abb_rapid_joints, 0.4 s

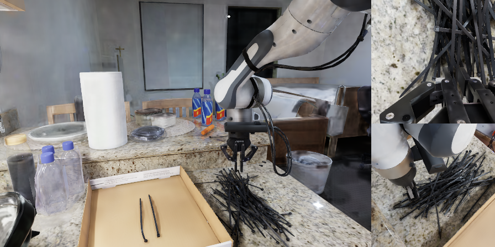R joints -5 26 0 -109 5 127 22, 587 -48 55, -14 8 -99, 51 86 -1, 16. Camera 12 449 417, 87 -43 -25, -45 -89 -2
MoveAbsJ [-5.4,25.6,-0.4,-109.4,5.2,126.7,22.1], vmax, fine, tool0;
g_MoveTo 15.6;

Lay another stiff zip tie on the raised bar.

MoveAbsJ [-5.4,25.3,-0.2,-110.9,5.5,128.0,21.9], vmax, fine, tool0;
g_MoveTo 15.1;
